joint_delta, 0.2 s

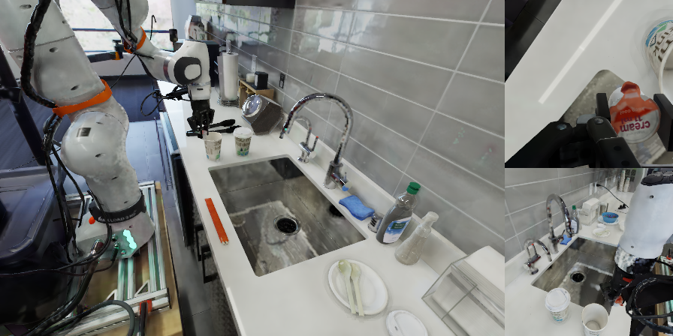R joints -5 -14 54 -149 15 141 88, 295 317 158, 2 -1 -100, 79 61 1, 35. Camera 126 -602 628, 33 76 -56, 93 -36 6

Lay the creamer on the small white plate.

R500484443487515485435490
